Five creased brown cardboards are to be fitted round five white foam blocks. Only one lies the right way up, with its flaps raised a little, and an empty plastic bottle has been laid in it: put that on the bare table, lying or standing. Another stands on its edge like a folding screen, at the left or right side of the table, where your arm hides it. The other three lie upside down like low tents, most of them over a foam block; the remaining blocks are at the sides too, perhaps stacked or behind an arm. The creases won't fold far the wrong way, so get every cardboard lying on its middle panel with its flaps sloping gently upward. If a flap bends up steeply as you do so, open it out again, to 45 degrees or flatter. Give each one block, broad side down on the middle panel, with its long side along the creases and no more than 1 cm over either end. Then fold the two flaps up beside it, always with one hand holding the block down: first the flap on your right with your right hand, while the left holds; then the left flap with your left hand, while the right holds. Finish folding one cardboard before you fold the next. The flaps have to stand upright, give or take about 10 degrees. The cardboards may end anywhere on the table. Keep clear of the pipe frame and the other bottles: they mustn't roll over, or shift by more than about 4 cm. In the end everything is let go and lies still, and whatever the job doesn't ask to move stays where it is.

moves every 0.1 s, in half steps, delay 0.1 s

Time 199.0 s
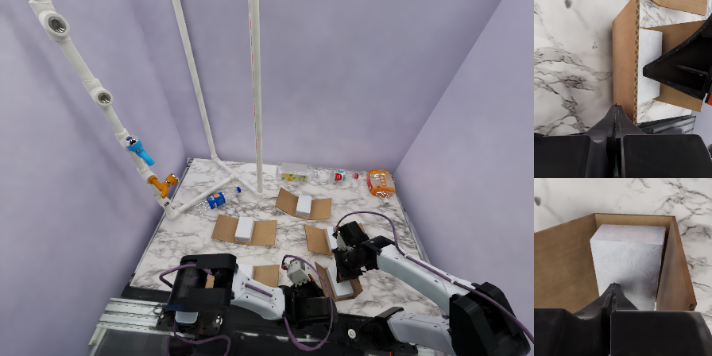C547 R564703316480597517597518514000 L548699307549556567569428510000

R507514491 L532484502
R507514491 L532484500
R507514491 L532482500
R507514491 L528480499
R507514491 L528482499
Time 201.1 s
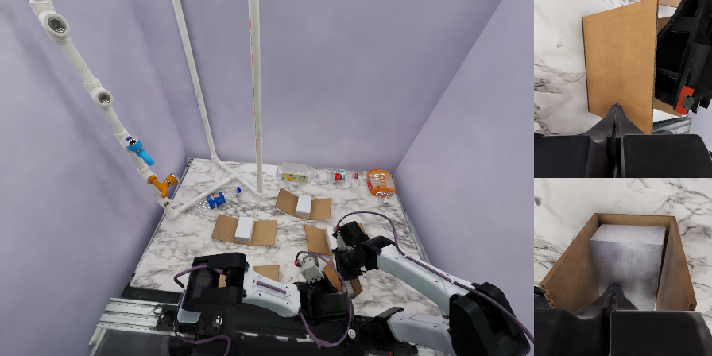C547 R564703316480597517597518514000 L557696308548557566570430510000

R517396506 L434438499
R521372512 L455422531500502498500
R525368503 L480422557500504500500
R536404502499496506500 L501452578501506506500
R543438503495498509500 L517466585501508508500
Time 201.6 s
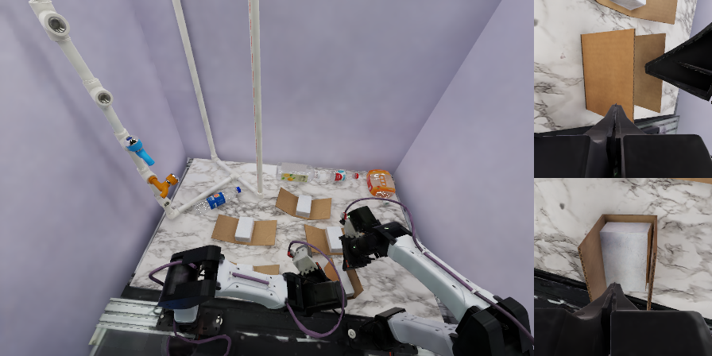C547 R567687321480596521598518513000 L551685313548557566569429511000

R547460511495498513500 L533468577500512504500
R529470507497494510500 L527486545500512504500
R529478525500492516500 L527504545499514506500
R535486540504494520500 L530510549499514506500
R547488557505498524500 L540504568500514502500
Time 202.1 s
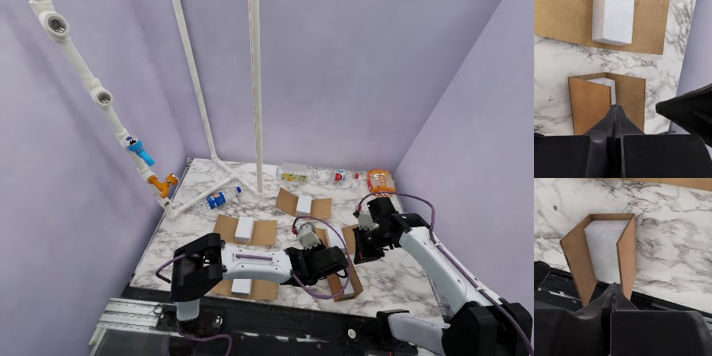C547 R576682324476595519597523508000 L555681328548559565572431510000

R536486548508496519500 L532498557502510500500
R530482555512494521500 L534504555502510498500
R533482561515494523500 L540508552502512496500
R545482576515498526500 L551512565501512494500
R537484562514498521500 L540508554503510494500
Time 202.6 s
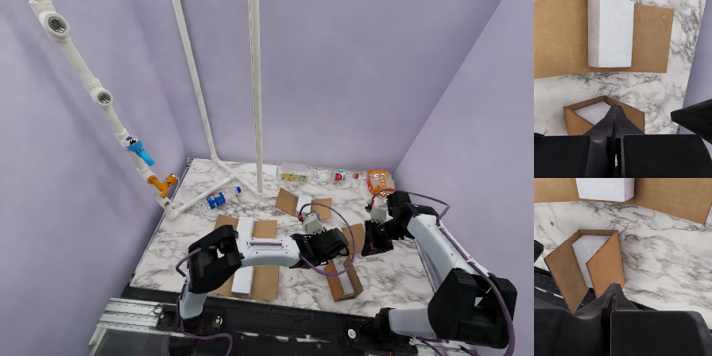C547 R586684332466592519594534503000 L559686340548562562575435508000

R533488561516496520500 L536512556503508494500
R531490561517494522500 L540514552503510492500
R542496574517498524500 L551520563503510492500
R537496560514498521500 L542514550505508491500
R532504557514498521500 L533514545505508491500
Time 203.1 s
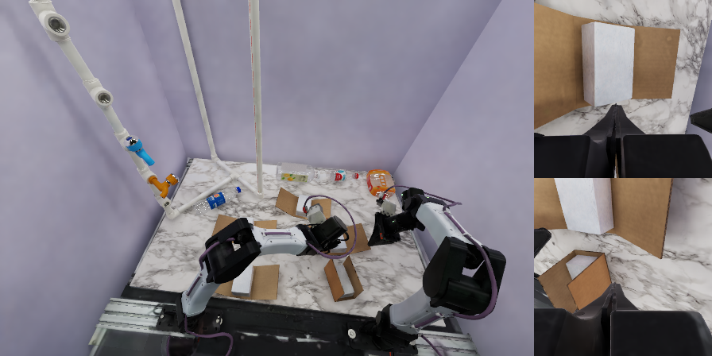C547 R595687343457587523590544500000 L564693352548564560577436507000

R528502555516498520500 L530508533505508491500
R531506559516500520500 L536500534505508489500
R532508555516502518500 L534502536505506489500
R517496542513498513500 L525496527505506489500
R512492539515498510500 L522488516505504489500
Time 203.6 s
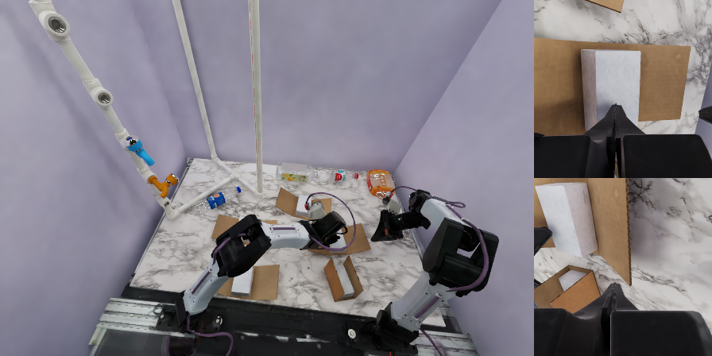C547 R602693350450583526585552499000 L567699358549565559577437505000

R510490535515498510500 L519480506505504489500
R510494533513498511500 L521476504505504489500
R511494529511500511500 L521476504505504489500
R509492529511498509500 L519476504505502489500
R507488527511498509500 L517480504505502491500
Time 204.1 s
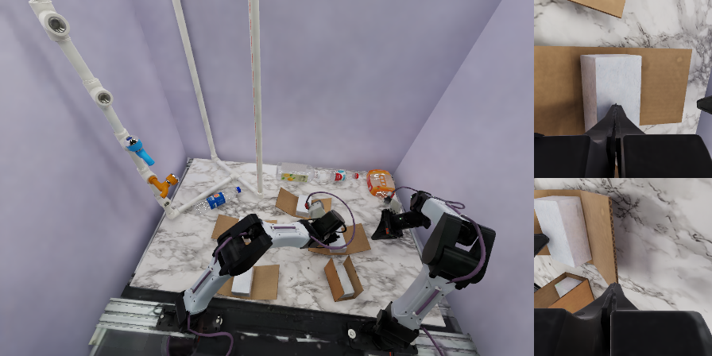C547 R605696354447580527584555499000 L568699359550564558577436504000

R507488527511498509500 L510486503503502494500
R507490527511500509500 L506492501
R507488523511500507500 L504494500
R502484520511500507500
R500478518511498505500
